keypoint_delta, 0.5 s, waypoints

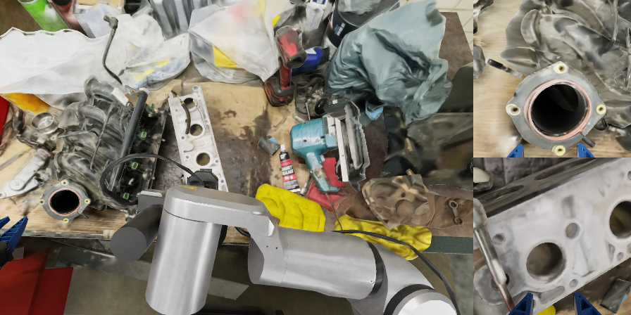R -62 545 123, -5 92 39, 5 -39 92, 25. L -423 492 55, -1 70 71, 100 0 2, 30. Camera 756, 0 94 35, 100 0 0

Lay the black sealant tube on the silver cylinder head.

R616547555451485527511492513 L500500500496500500505500500
